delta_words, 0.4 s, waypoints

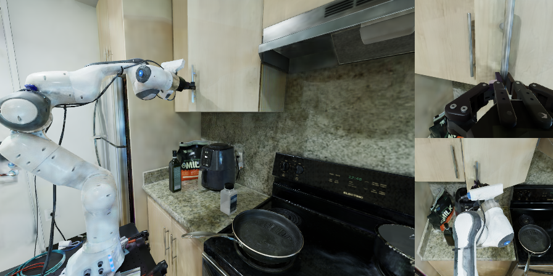R -85 -143 969, 49 1 87, 87 0 -49, 13. Camera 576, 0 15 99, 100 -1 0

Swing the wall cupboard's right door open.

R left 17 near 87 tipaway 1 ccw 3 close 13
